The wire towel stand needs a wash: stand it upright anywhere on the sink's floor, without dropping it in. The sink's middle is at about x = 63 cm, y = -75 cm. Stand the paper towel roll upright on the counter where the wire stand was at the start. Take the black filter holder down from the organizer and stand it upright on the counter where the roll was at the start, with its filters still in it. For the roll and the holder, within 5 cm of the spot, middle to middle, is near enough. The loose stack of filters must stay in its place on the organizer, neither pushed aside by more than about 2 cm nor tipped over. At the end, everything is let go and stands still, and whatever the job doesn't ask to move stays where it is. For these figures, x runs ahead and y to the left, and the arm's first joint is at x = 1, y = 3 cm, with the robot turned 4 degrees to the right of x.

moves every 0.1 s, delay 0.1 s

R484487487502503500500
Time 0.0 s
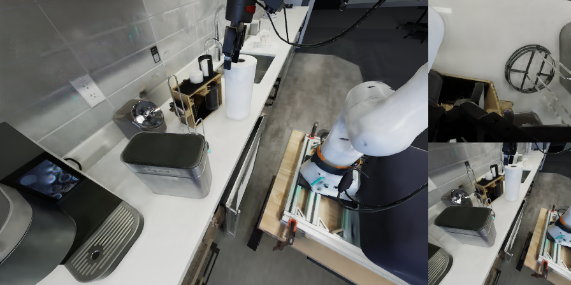C549 R510553372484598488467483407085e626493319

R468475474504506500500
R453463463507510500500
R444455457509512500500
R442453458510514499500
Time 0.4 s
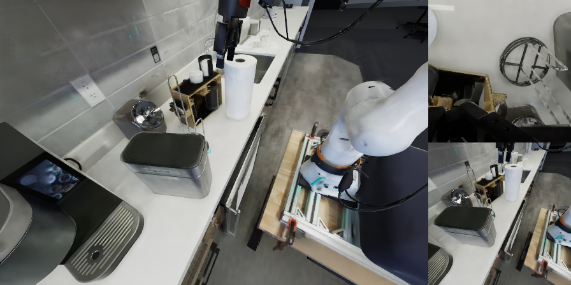C549 R501546362482598494461488409085e624492318

R443453462511514498500
R444454465510514497500
R444455465509513497500
R458467479505509498500
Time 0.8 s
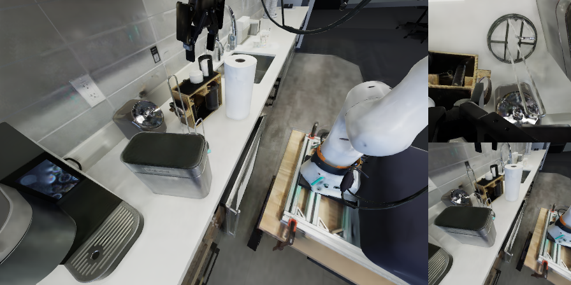C549 R486533347482598507449497414085e615491319

R473479492503506498500
R488489504501503498500
R497493508501503498500
R501494507501502499500
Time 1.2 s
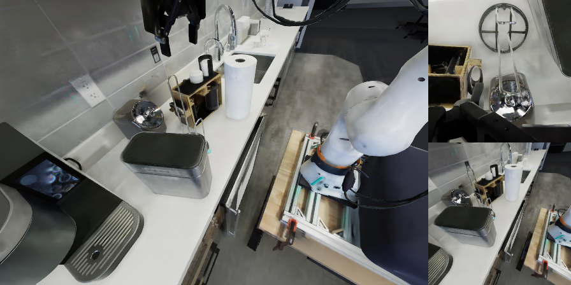C549 R479530344483598508447498415085e607490321

R502494506502502499500
R501495504
R500497502
hold
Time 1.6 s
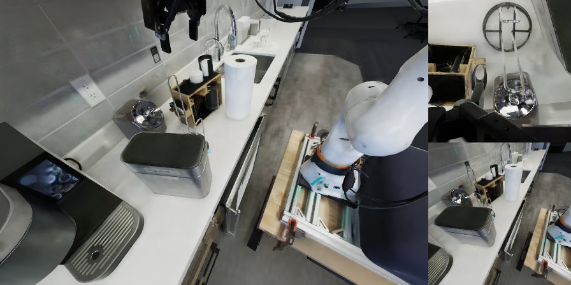C549 R480528345484598510445500416085e607490321

hold
R499501499
R499501499
hold
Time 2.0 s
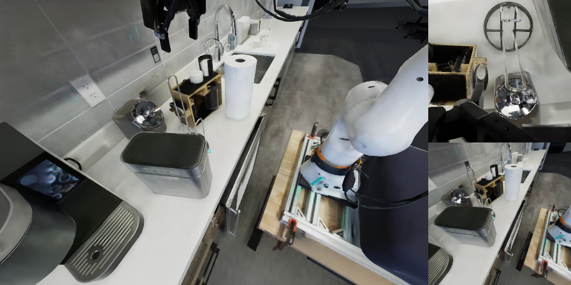C549 R479528346484598510445500416085e606490321

hold
hold
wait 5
R494512506503500505500
R487525511507500510500
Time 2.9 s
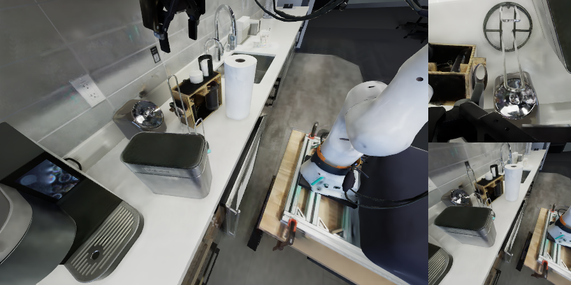C549 R479528345484598511445500416085e606490321

R485530512508500512500
R487538513510500515500
R490538514513499518500
R491539516515499521500
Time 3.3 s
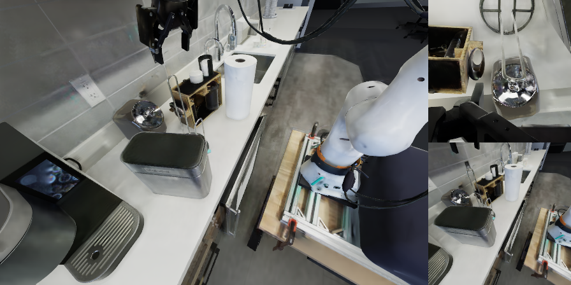C549 R470537349472594518446500416085e608490320

R492541517515499522500
R501531513511500516500
R501532515508501511500
R497531517506501508500
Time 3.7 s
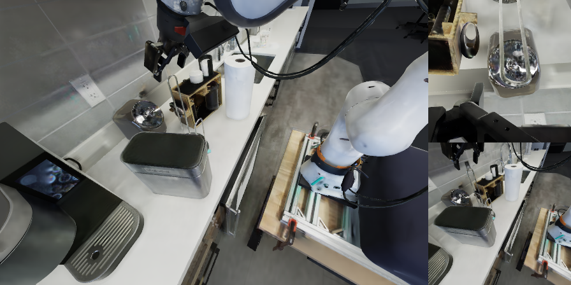C549 R465548352456586527447500415085e613491318

R497522516504501506500
R495522515503501504500
R493521514502501503500
R494515511501501503500
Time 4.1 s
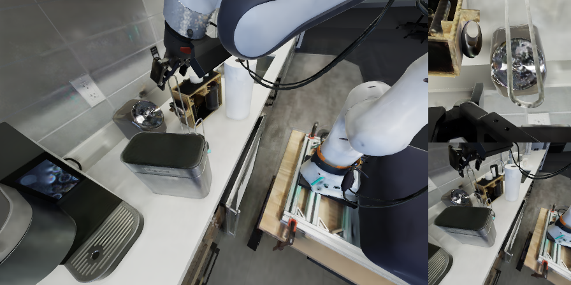C549 R463554355453583530447501415085e612491317

R496511509
R499506507
R501503506
R501501506501501502460
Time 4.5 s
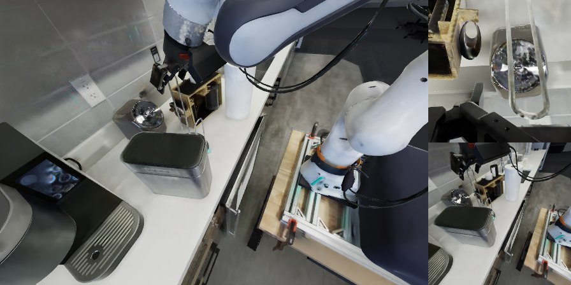C549 R462556356453583529447500415085e610490318

R502502505501501502460
R503502504501501501460
R503501502501501501460
R503499500501501500460
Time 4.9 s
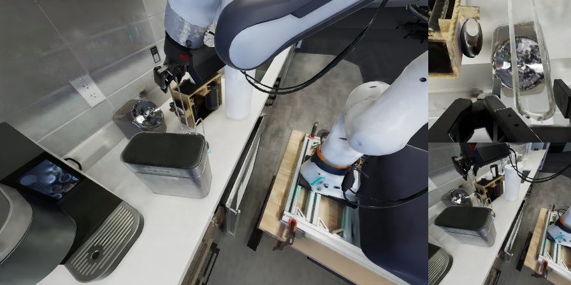C549 R462557357452582530447500415039e610490317

R503498500501500500460
R503497500500500500466
R503497501500500500466
R503497501500500500467
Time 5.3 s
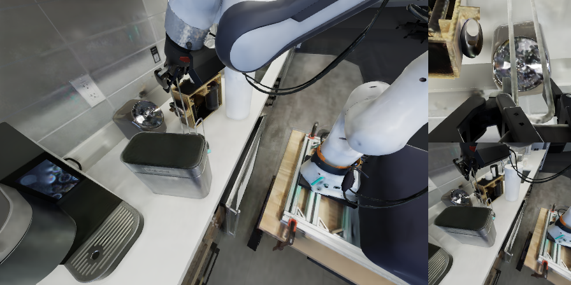C549 R462557357452582530447500415034e610490317

R503497501
R502497500
R501497500
R500497500
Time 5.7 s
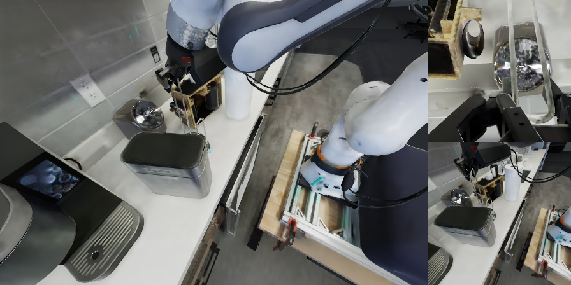C549 R463557357452582531446500416034e611490317

R499488500
R499479500
R498466499
R497454498
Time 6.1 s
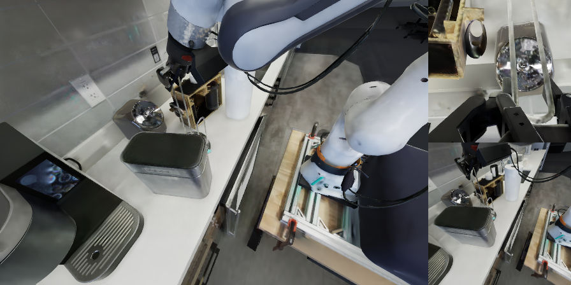C549 R464555358453582532445501416034e612491316

R495460496
R494472494
R493486493498497500490
R493494493498497500490
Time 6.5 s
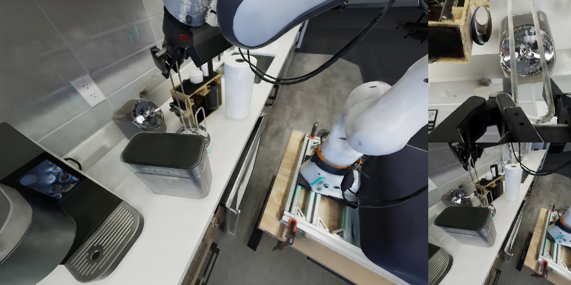C549 R464546359452581533444502417034e613491315

R493496494498497500490
R493496494498497500490
R493496495498498500490
R494496497
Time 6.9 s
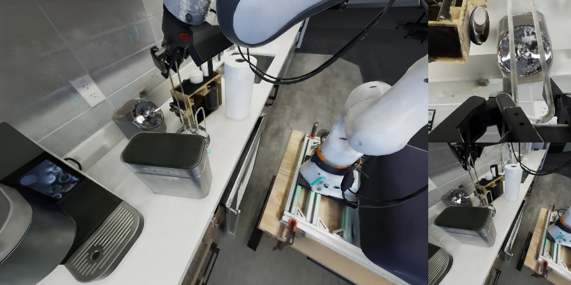C549 R464546358452582532446501416034e613491316

R494498499
R495500500
R496502501
R497502501
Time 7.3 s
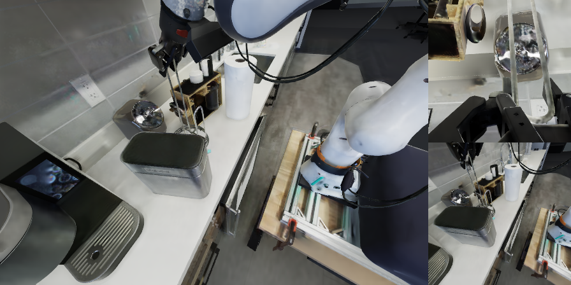C549 R463545357452582531446500416034e613491316

hold
hold
hold
hold
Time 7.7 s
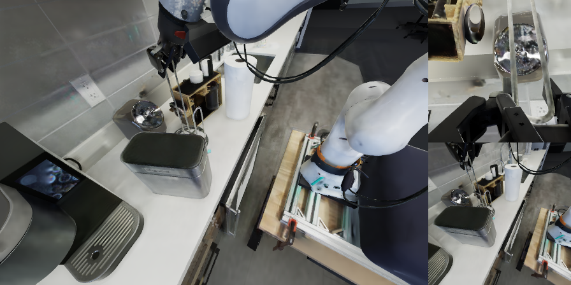C549 R462545357452582530446500416034e613491316

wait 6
R517499501
R532497502
R541497503
R551497503501502500490
R557498503
R560499502
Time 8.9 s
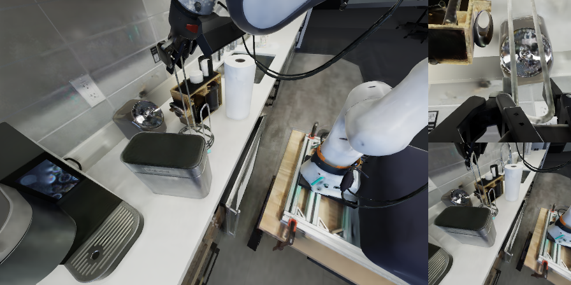C549 R472543359453582531445500416034e621492314

R549501501
R548501502500502501490
R549502503
R552502504500502501490
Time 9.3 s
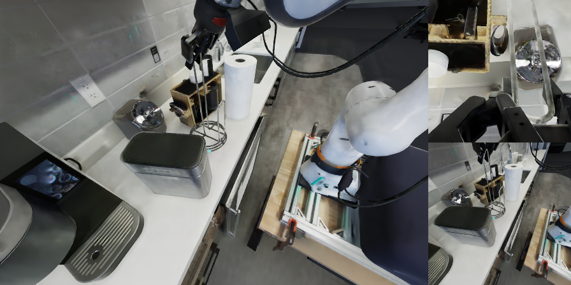C549 R485542360453583532444500417034e632497310

R543502503
R545501503501502501490
R547500503
R551500504500502501490
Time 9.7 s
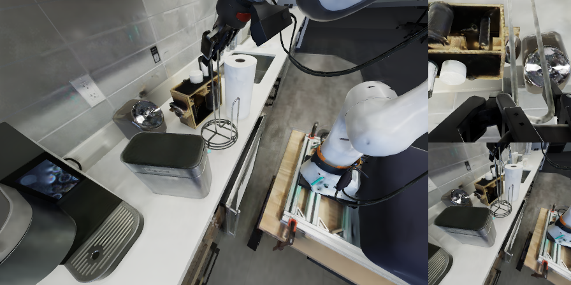C549 R497541362454583533442501418034e642502307

R542501503
R543501504
R544501504501502502490
R549500506
